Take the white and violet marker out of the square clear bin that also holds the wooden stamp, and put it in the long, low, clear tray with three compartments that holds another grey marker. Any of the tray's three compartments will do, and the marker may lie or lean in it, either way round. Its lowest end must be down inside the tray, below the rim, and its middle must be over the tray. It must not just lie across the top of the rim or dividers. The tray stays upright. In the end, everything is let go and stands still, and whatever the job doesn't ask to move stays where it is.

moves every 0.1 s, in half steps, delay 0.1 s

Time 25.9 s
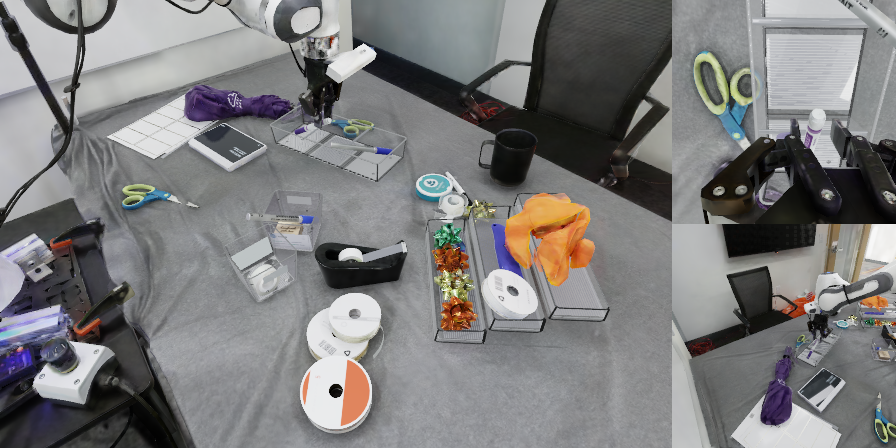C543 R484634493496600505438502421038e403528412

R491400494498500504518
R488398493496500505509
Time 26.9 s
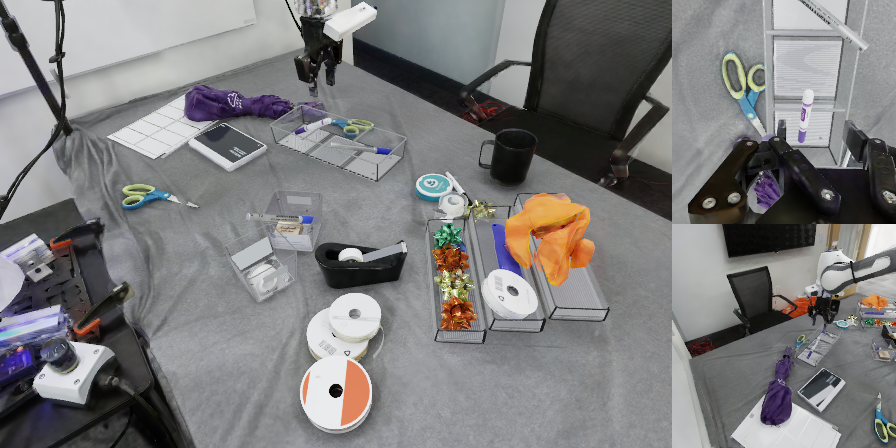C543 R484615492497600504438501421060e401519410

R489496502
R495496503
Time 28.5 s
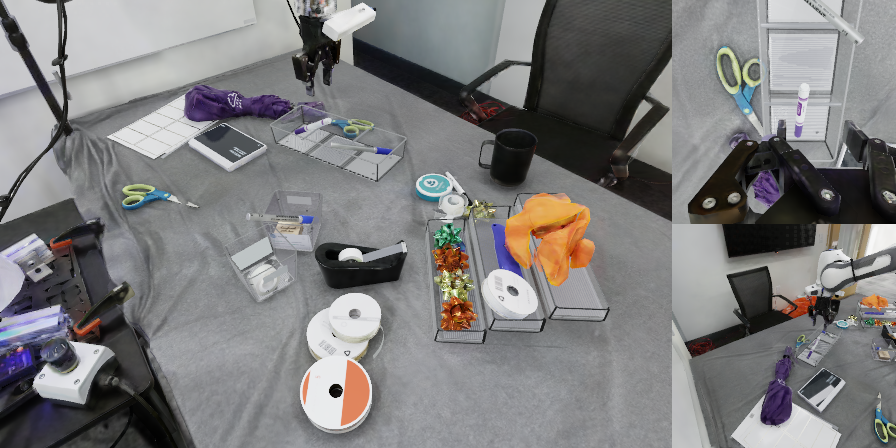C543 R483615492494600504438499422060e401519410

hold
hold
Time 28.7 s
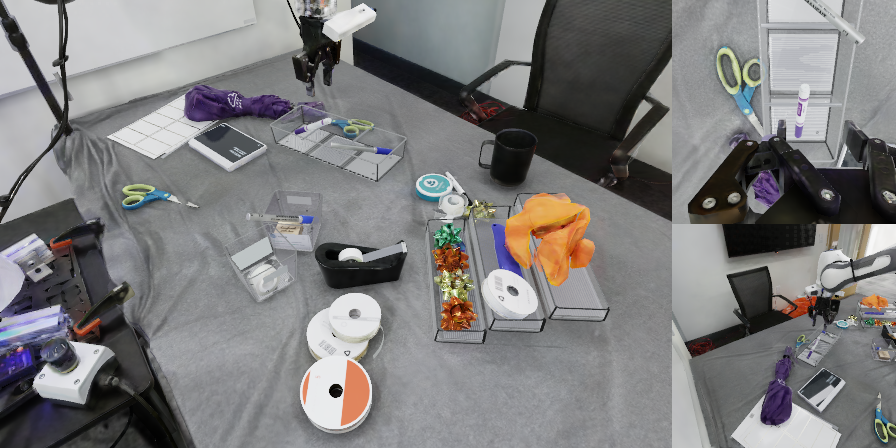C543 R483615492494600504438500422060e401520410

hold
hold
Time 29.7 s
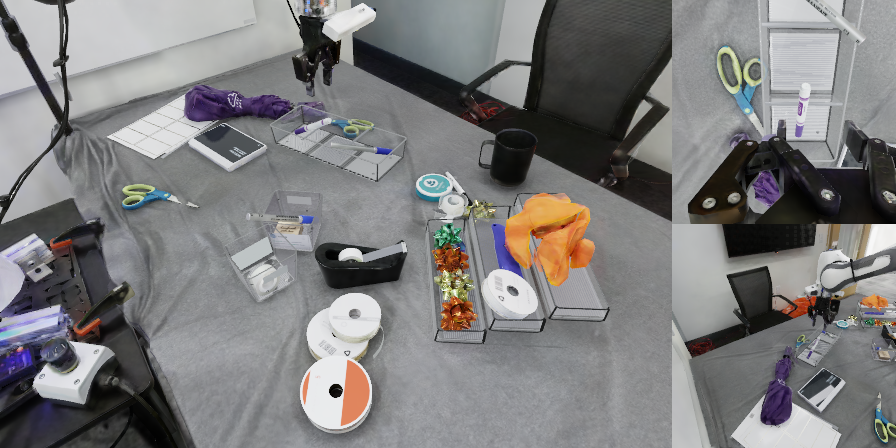C543 R483615492494600504438500421060e401520410

hold
hold
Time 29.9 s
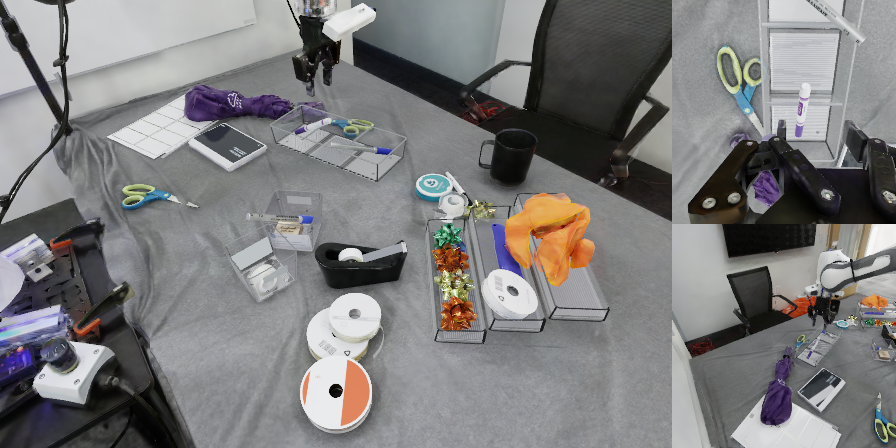C543 R483615492494600504438500421060e401520410

done
